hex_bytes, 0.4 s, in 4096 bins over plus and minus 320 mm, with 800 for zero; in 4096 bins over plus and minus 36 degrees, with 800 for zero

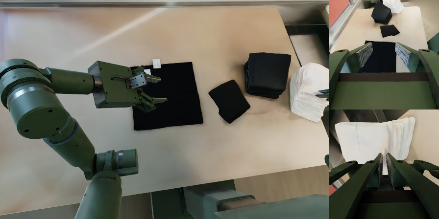R 773 649 309, 13 94 32, -34 35 -88, 9. L 43 501 224, 67 68 28, 29 10 -95, 58. Camera 774, 11 95 31, 99 -12 0

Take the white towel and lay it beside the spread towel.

7ED4953F4DFB7F57D9FFF8008008008008008004C9
